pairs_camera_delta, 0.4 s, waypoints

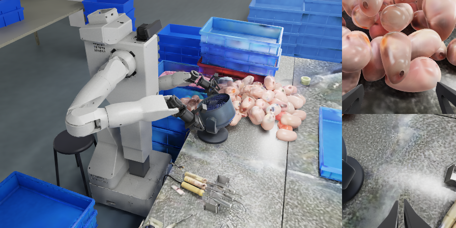R 154 74 1557, 70 57 43, 0 60 -80, 7. L 321 -145 2066, 85 48 23, -12 59 -80, 88. Camera 1166, 0 -83 -56

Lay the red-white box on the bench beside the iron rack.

R: position x=-38 y=+51 z=-21 rotation rx=+1.8 ry=+5.4 rz=+11.4 grip=+7 | L: position x=+6 y=-5 z=+2 rotation rx=+0.2 ry=-1.3 rz=-0.7 grip=+2
